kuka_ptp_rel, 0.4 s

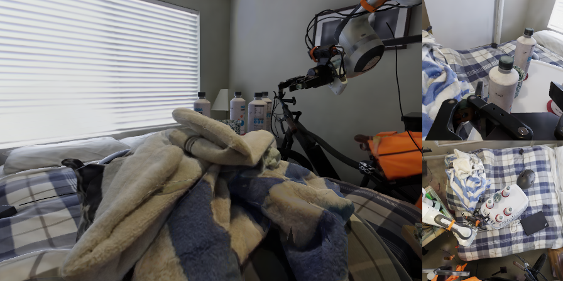R joints -57 16 -12 -107 76 96 54, 452 -461 466, 86 39 -32, 43 -90 5, 89. Camera 439 432 479, 30 -92 -24, -95 -31 1

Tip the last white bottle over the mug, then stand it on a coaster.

PTP_REL {A1 0.02, A2 -0.09, A3 0.04, A4 0.07, A5 -0.16, A6 0.17, A7 0.09}
GRIP(88.3)
